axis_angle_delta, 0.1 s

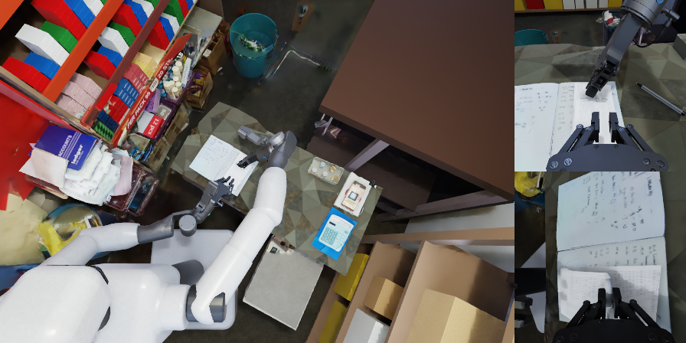R 477 -286 49, -6 64 -76, 74 -48 -47, 8. L 396 -250 98, 74 -56 -36, -60 -80 0, 12. Camera 143 -358 1225, 24 0 -97, -1 -100 0

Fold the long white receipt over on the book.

right position: 0.0 -0.1 0.0; rotation: -0.41 0.91 -0.05 0.2; gripper: 0.0
left position: 0.2 -0.6 -0.5; rotation: -0.65 -0.63 -0.42 0.9; gripper: 1.2
